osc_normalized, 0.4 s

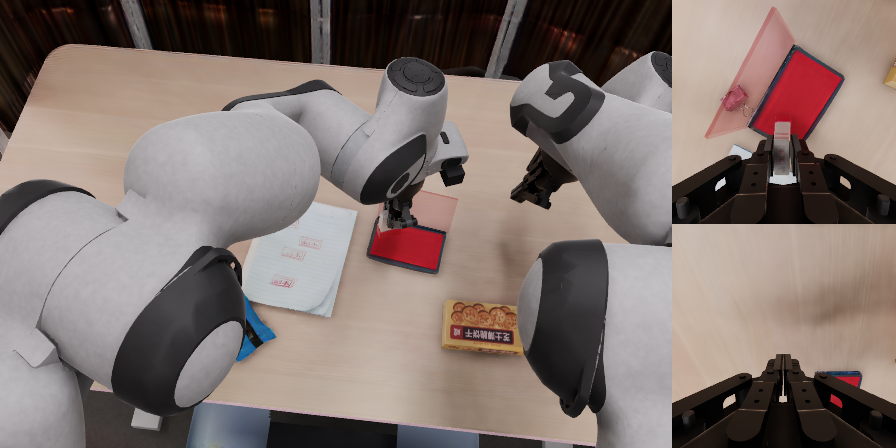R 632 -281 104, 5 31 -95, -99 17 0, 1. L 574 -74 96, 0 1 -100, -93 -36 -1, 15. Camera 51 -37 995, 48 5 -87, 10 -99 0

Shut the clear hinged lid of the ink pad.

[0.099, 0.332, -0.123, 0.000, 0.000, 0.000, 0.99, 0.039, 0.338, 0.002, 0.000, 0.000, 0.000, 1.00]
